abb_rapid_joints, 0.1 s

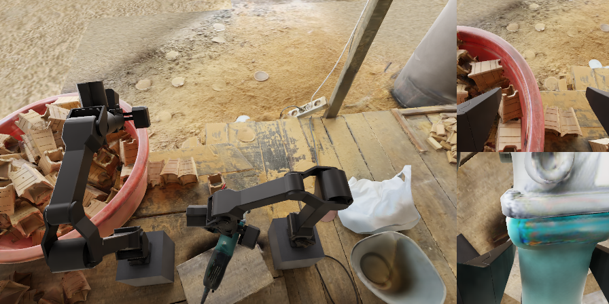R joints 84 88 50 -55 0 113, 25 -32 216, -1 -4 -100, -49 -87 4, 61. L joints 0 70 73 -43 0 0, 355 262 459, 77 0 -64, 0 -100 0, 86. Camera -192 -24 1009, 56 -4 -83, -10 -99 -2
T_ROB_R: MoveAbsJ [83.6,87.6,49.8,-54.8,-0.1,112.6], vmax, fine, tool0;
T_ROB_R: g_MoveTo 60.9;
T_ROB_L: MoveAbsJ [0.3,70.1,72.9,-42.9,0.1,0.0], vmax, fine, tool0;
T_ROB_L: g_MoveTo 85.7;

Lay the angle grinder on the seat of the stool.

T_ROB_R: MoveAbsJ [94.4,86.9,48.0,-52.9,-1.0,134.8], vmax, fine, tool0;
T_ROB_R: g_MoveTo 20.6;
